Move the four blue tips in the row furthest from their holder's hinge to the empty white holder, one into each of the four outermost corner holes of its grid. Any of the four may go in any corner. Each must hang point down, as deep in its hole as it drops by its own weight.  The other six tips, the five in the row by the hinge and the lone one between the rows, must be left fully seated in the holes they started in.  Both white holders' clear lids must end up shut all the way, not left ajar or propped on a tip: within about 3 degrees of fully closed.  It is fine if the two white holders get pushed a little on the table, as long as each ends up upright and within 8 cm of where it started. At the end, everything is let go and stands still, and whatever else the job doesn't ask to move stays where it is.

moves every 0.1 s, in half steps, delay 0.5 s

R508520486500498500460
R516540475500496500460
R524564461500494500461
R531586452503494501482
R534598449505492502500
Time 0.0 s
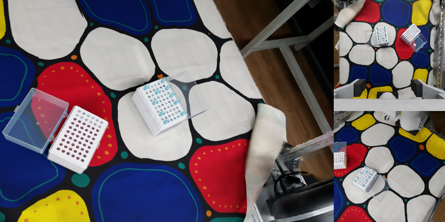C556 R543610384497600502410499456079e496523487

R538602447507490502500
R539600445507488502500
R540596442505488502500
R532568456505490502500
R532568454504492500500
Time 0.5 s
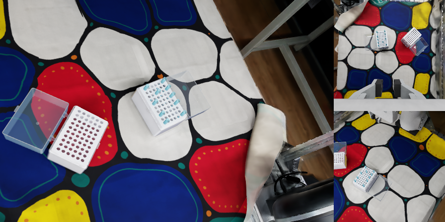C556 R545615379499600498410499456020e499520480

R533570451504490500500
R535578446503490501500
R529566459504492500500
R530572456504492500500
R533578453504490500500
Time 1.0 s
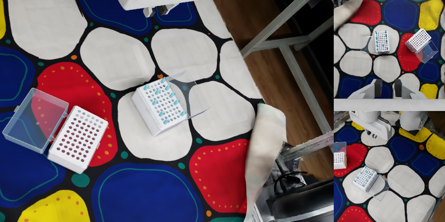C556 R551631370499600499412499452021e508516461

R538584447502490499500
R531570458503492501500
R528578461504492500500
R524578467504492500500
R523576470502492499500
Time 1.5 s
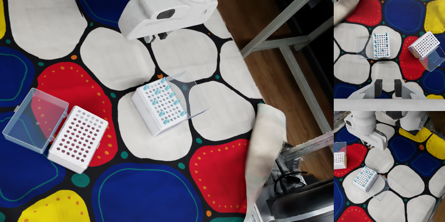C556 R555641363500600499414499450021e515517446

R520572473502494499500
R517560478
R516552485
R513544489
R511540494
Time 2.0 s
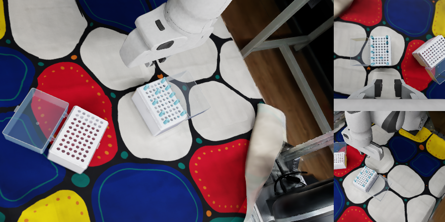C556 R559652357500600499415499447021e522521433

R509538495
R509536495
R509536495
R509536495
R509532495
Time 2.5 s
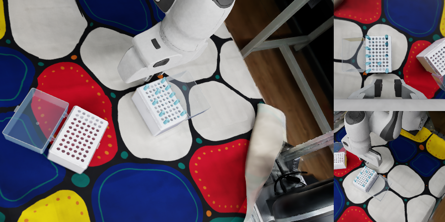C556 R560660354500600499416499446021e526525424

R507526497
R507520497
R507518497
R507516497
R507516497
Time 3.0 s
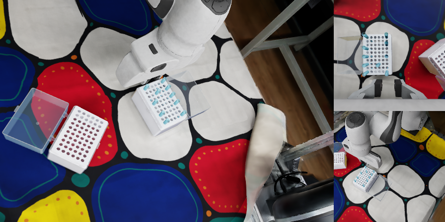C556 R560664354500600499416499446021e527526421

R506514498
R506512498
R504506499
hold
hold
R498496501
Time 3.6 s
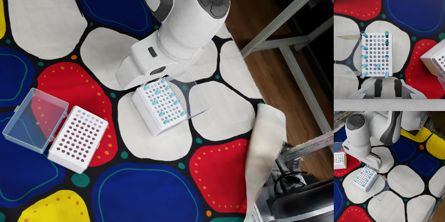C556 R561666353500600499416499445021e528527420

R498496501
R499496503
R499496503
R499496503
R499496503
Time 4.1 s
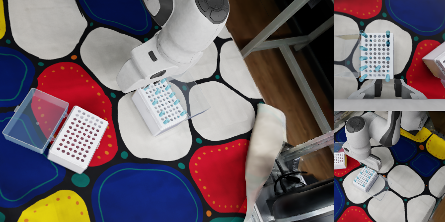C556 R562667353500600500417500445021e529528418

R499496503
R499496503
R499496503
R499496503
R499496503
R499496503
R499496503
R499496503
R497498503
R497498503
R497500503
R497500503
R498512505
R500520504
R501524504
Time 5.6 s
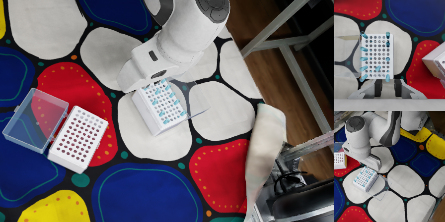C556 R562667353500600499417500445021e529528418

R503528501
R505532496
R504536494
R505538492
R505538492
R505538492
R505532492
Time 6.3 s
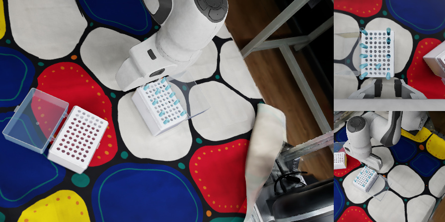C556 R561668354500600500417500445021e529528418

R506528489
R506524489
R506520489
R506520489
R506520489
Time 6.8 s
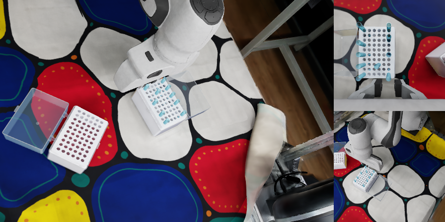C556 R561671355500600500417500445021e530529417

R506520489
R506516489
R506510489
R505502492
R502498495
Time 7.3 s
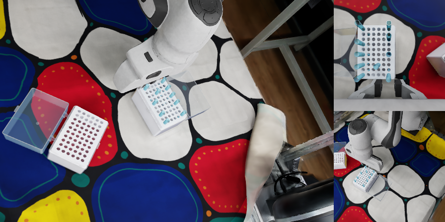C556 R561672355500600500417500445021e530530416

R500496500
R499494503
R497496503
R497496503
R497496503
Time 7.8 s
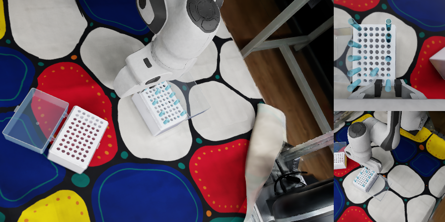C556 R562674353500600500417500445021e531532413

R497496503
R497496503
R497496503
R497496503
R497496503
R497496503
R497496503
R497496503
R497496503
R499496503501500502495
R499496503501500502495
R499498503501500502492
R499498503500498500495
R501500502500498500495
R501500502500498500495
R500500500500498500495
R500502500500498500495
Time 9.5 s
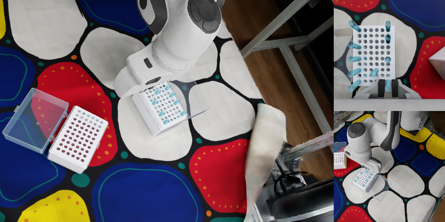C556 R562674353500600500416500445012e531532414

R500500500500498500506
hold
hold
hold
R497482503503498501500
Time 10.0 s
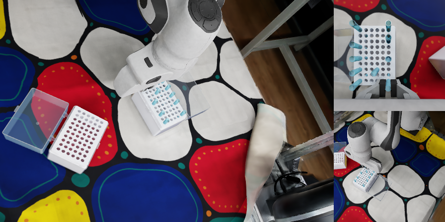C556 R562674354500600500416500445008e531532414

R495464508505498502500
R497426508
R498392505
R499374503
R497368503
R498390505497498499500
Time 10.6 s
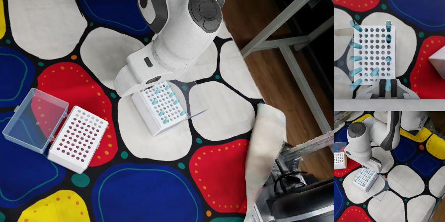C556 R562673354499600501416500445008e531531415

R498418505
R484454487497498497500
R470480466
R451500444
R436508428500500500500
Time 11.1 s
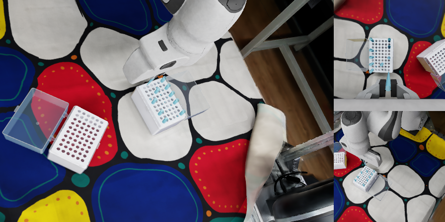C556 R562654354498600503416500445008e525524426

R438510417
R441518411
R445530407
R447536407
R452550413
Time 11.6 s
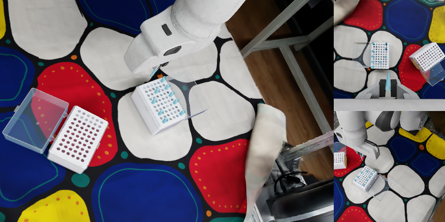C556 R557645351499600501417500445008e520520433

R459558421
R469560430
R478556438
R486548446
R494544455
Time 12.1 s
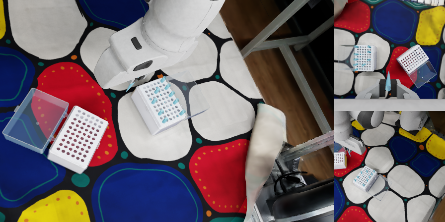C556 R545645339499600499417499445008e519522428

R498542462
R501540468
R501540470
R499540470
R499540470
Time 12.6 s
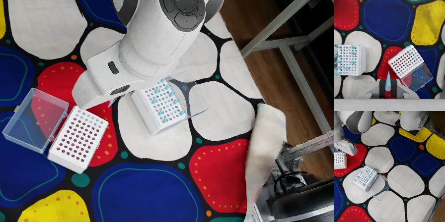C556 R538652332497600501417499444008e520526419

R499538468
R501532470
R502528471498502494500
R502522471498502494500
R503520473
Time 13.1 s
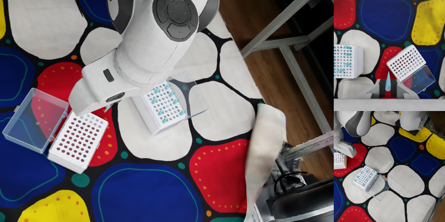C556 R538656331497600501417499444008e521528416

R503520473
R503520475
R502520478
R502516484
R505510490
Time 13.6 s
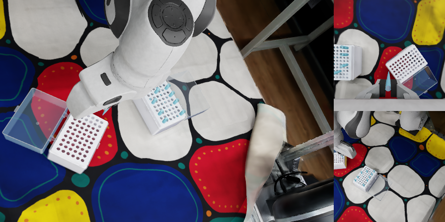C556 R538658331498600501417499444008e521529414

R505502496
R504496500
R501492504
R500492504
R498494505
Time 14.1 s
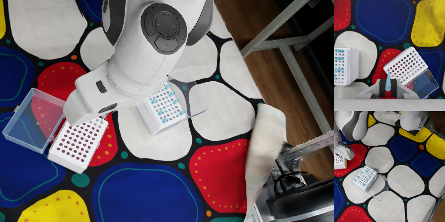C556 R537661328499600501417500445008e522531412

R498494505
R498494505
R498494505
R500494506
R500494506
R498494507
R498496507
R499498509
R498500507
R500500506
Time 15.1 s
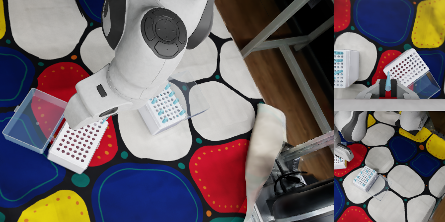C556 R538661327500600500417500445008e522532411

R499500503
hold
hold
hold
R499502496
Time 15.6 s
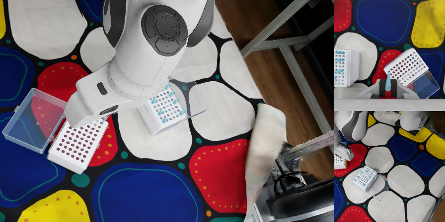C556 R538660327500600500417500445008e522531411

R498502494
R498504494
R498504494
R498508494
R498510494
R498514494
R498516494
R500520494
R500522494
R499526492
R499530492
R501536491
R500540489
R501538487
R501538487
R501538487
R501536487
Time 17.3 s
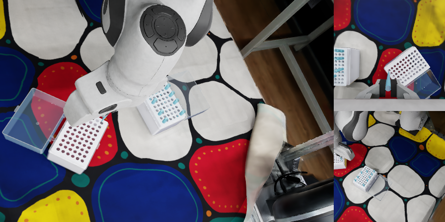C556 R538661328500600501416500445008e522531411

R501536487
R501538487
R501536487
R501536487
R502538489
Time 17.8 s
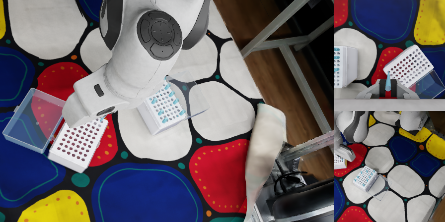C556 R537665329499600502416500445008e522532410

R502536489
R502538489
R502538489
R502536489
R501530487
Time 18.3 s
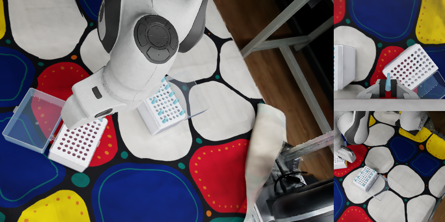C556 R537667329499600502416500445008e523534408

R501526487
R501522487
R502520484
R502520484
R501520487
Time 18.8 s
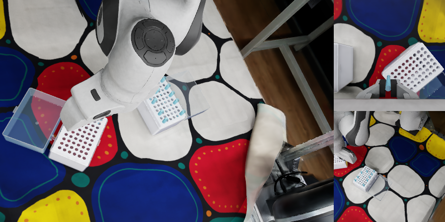C556 R537670330499600502416500445008e523535406

R502516489
R502508489
R503502490
R502498493
hold
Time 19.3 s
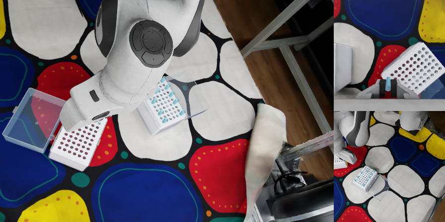C556 R537672329500600501416500445008e523536405

hold
R499498503
R500498504
R500498504
R500498504
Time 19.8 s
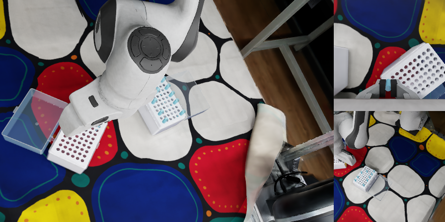C556 R537674327500600500417500445008e524538403

R500498504
R500498504
R500498504
R500498504
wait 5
R501496502500500500515
R501498502500500500515
R501498502500500500511
R500496500
R498496501
R498496501
hold
hold
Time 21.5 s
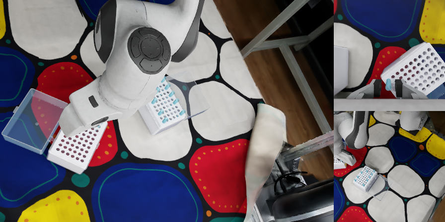C556 R537674328500600501417500445023e524538403

R498474501
R499454503
R514422510
R527398522
R551414538
R569442553
R578472558
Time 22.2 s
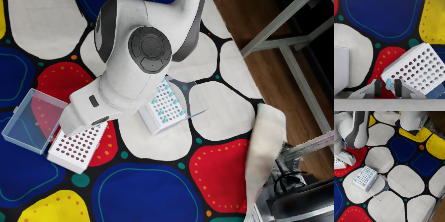C556 R538673328500600501417500445021e523537405

R580494559500506504500
R579504556498506505500
R572504549498506505500
R566514543496504506500
R554522535495504504500
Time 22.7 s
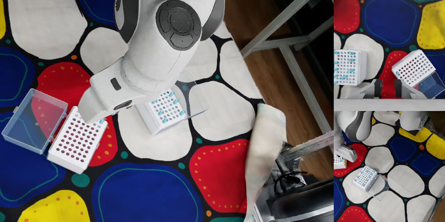C556 R545658331502600501417502444021e523529414

R545526528495504504500
R536530521495502504500
R526528512495502504500
R518534502493502505500
R511538496493502505500
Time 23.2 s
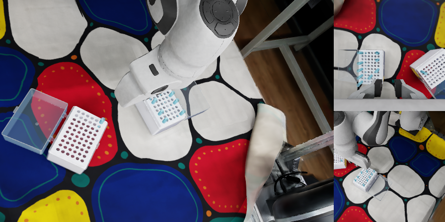C556 R560658341501600503416503445021e527528419

R506542493495502504500
R505542492495502504500
R505542492494502502500
R507540491494502502500
R507540491494502502500
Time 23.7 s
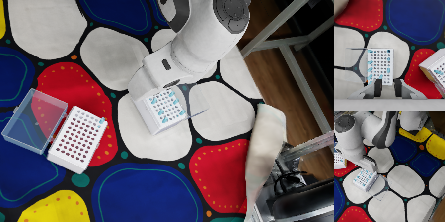C556 R566660346501600503416502446021e529528419

R507534491495502504500
R507528491
R509522490
R509518490494502502500
R508518488494502502500
